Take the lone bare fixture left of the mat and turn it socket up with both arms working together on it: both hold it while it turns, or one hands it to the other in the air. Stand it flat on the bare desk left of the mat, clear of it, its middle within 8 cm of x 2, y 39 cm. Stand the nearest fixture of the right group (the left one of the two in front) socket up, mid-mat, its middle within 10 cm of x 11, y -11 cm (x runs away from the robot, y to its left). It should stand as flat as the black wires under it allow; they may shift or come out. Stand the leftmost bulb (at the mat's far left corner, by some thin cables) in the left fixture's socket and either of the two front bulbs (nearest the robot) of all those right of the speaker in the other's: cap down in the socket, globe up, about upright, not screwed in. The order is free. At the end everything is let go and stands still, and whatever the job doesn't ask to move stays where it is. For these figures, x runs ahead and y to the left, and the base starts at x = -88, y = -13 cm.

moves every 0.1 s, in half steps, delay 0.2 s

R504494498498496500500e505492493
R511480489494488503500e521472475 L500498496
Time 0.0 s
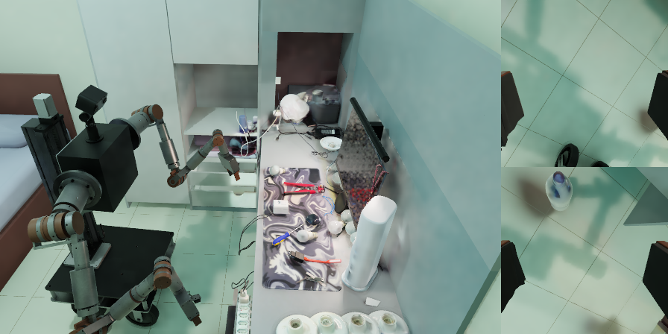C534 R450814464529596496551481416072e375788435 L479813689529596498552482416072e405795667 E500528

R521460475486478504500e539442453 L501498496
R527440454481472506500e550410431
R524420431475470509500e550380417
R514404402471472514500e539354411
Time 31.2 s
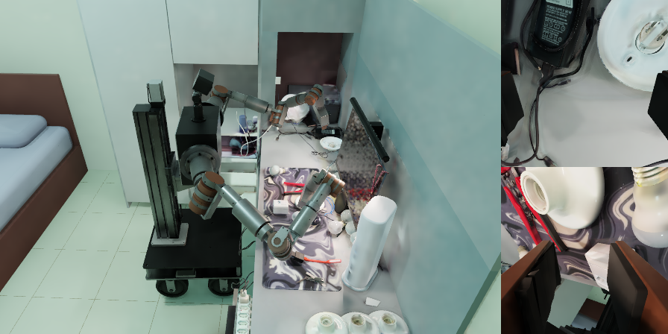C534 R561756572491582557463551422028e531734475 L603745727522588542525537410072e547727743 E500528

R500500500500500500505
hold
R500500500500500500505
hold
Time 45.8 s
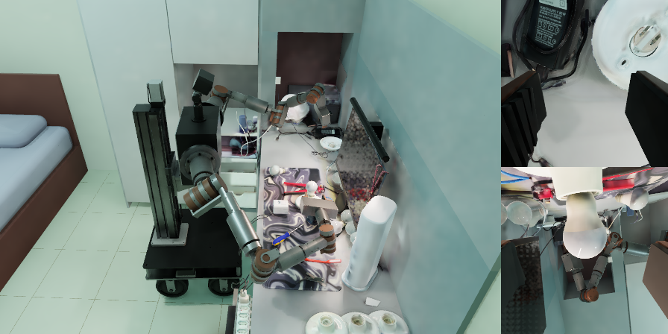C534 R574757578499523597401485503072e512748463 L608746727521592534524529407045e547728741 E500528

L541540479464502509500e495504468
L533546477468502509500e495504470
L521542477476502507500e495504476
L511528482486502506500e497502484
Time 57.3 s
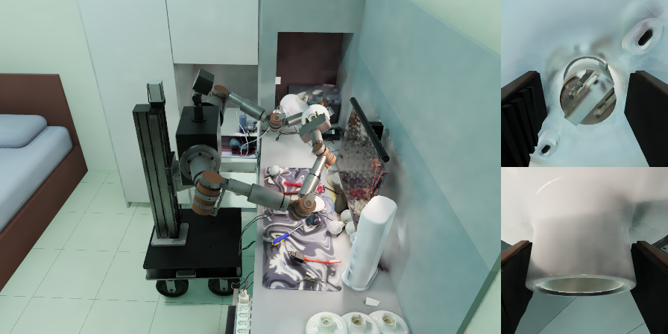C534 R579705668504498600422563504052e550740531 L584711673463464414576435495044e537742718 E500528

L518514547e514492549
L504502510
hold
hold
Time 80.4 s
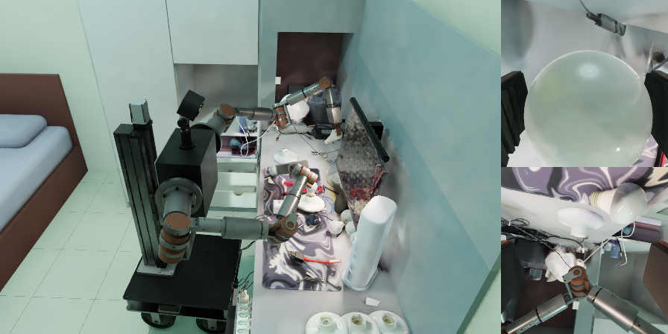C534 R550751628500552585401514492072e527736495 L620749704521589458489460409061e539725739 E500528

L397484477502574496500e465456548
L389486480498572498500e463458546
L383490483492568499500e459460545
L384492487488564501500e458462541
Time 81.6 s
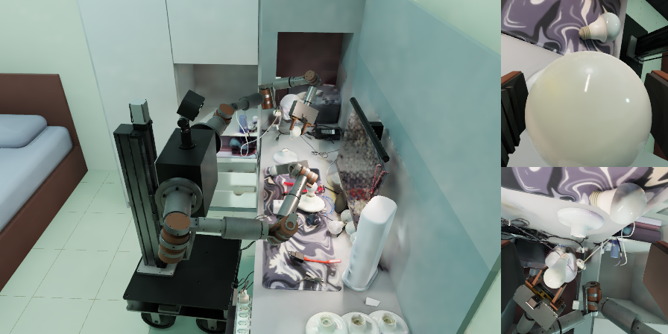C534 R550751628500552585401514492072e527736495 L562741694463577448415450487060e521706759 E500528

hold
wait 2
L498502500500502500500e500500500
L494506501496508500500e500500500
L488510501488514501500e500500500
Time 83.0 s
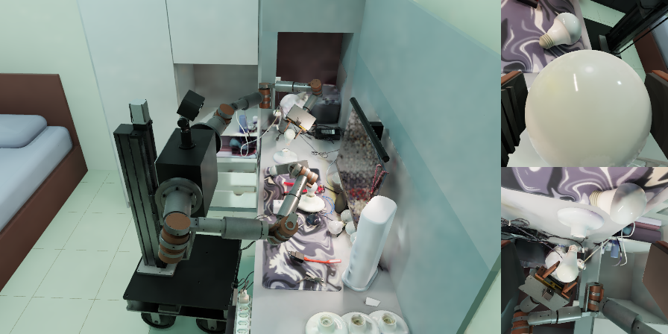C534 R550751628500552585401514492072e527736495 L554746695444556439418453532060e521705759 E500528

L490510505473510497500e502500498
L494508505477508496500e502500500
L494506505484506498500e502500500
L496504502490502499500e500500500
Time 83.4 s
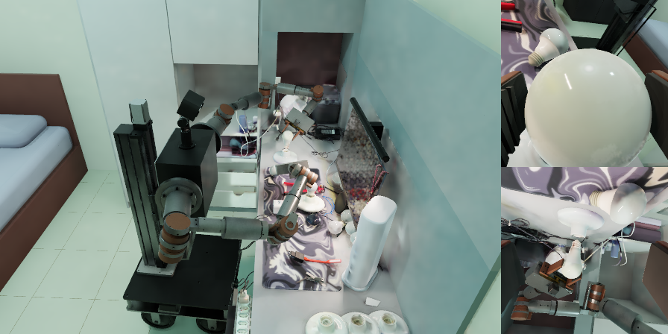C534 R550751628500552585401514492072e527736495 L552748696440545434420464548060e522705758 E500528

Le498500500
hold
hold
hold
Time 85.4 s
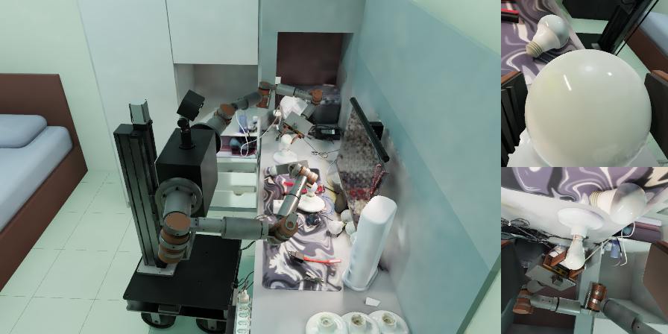C534 R550751628500552585401514492072e527736495 L551754697441548435419466548060e521704759 E500528

hold
L500500500500500500514
L500500500500500500512
L500500500500500500505
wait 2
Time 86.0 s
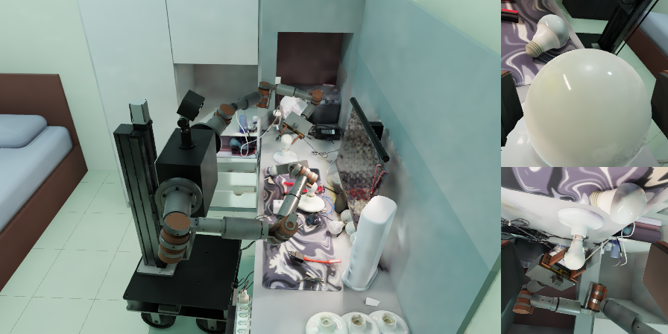C534 R550751628500552585401514492072e527736495 L551754697441548435419466548072e521704759 E500528

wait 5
L518488518502502496500e508504495
L548466549505502491500e522512483
L552460551503500492500e524514481
L526478521e513508491
L506494501
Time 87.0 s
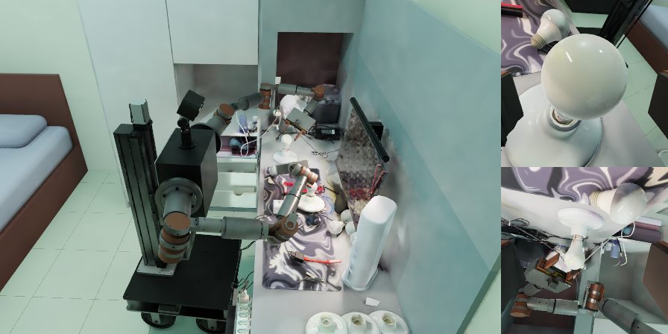C534 R550751628500552585401514492072e527736495 L557750705442552437419468548072e523705757 E500528

hold
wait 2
L507498505e506504495
L525488521e520510484
L538478534500498502500e535514470
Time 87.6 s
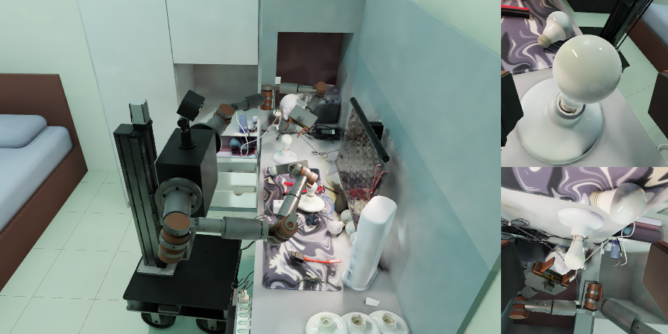C534 R550751628500552585401514492072e527736495 L559749706442552437418468548072e526707755 E500528

L536472532496498504500e540514461
L525472523495498507500e536512464
L513482511494498505500e525508473
L506494501e511504489
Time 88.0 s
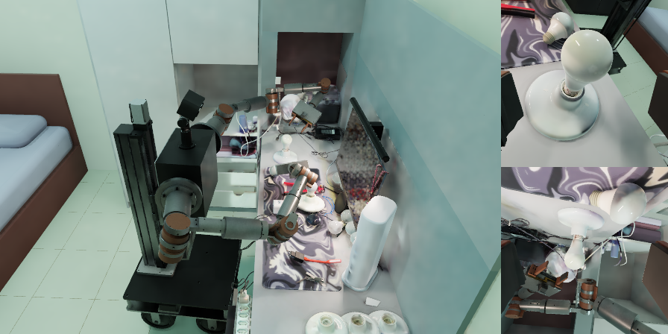C534 R550751628500552585401514492072e527736495 L565743713441549436419465547072e531709750 E500528

hold
hold
hold
hold
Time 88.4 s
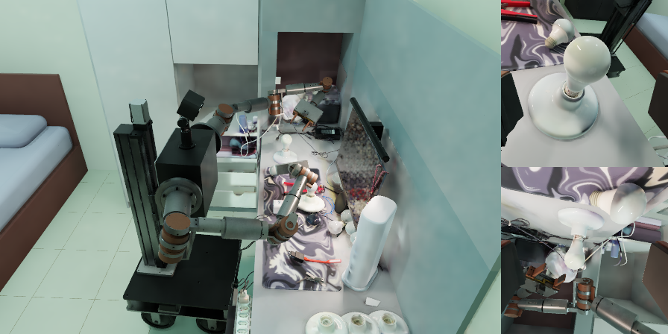C534 R550751628500552585401514492072e527736495 L566743713441548435419465547072e534710748 E500528

hold
hold
hold
hold
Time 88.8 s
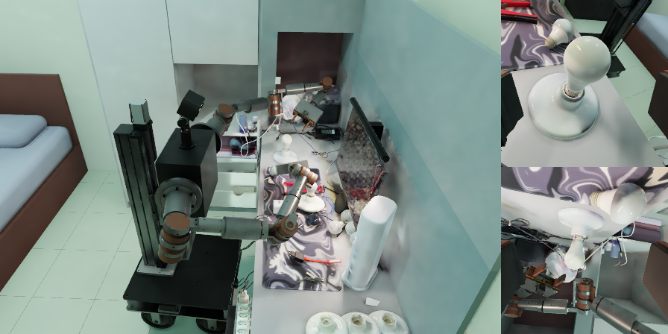C534 R550751628500552585401514492072e527736495 L566743713441548435419466547072e534710748 E500528

hold
hold
hold
hold
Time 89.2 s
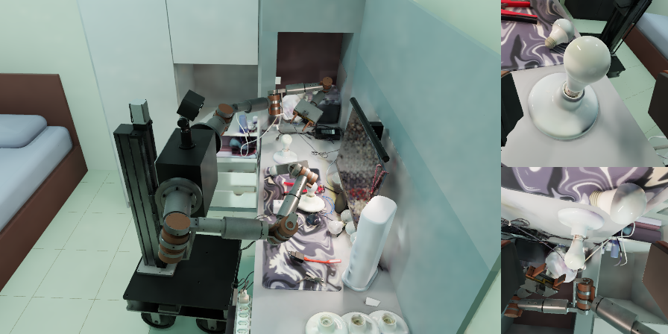C534 R550751628500552585401514492072e527736495 L566743713441548435419466547072e534710748 E500528

hold
hold
hold
hold
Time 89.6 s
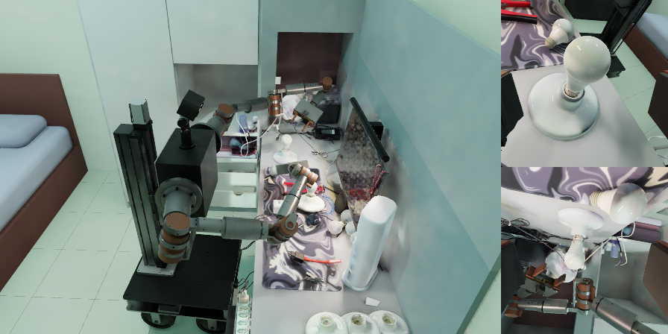C534 R550751628500552585401514492072e527736495 L566743713441548435419466547072e534710748 E500528

done
